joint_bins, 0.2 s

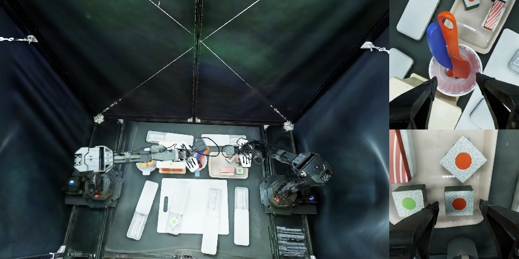R joints -49 -3 48 10 40 -56, 189 -272 30, 0 13 -99, 100 2 1, 52. L joints 12 11 3 14 46 -26, 141 -18 170, 26 -43 -86, -86 -51 -1, 52. Camera -212 -6 1234, 43 0 -90, 3 -100 2

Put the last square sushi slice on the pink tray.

129 120 124 126 141 131 216 128 128 128 128 128 128 212
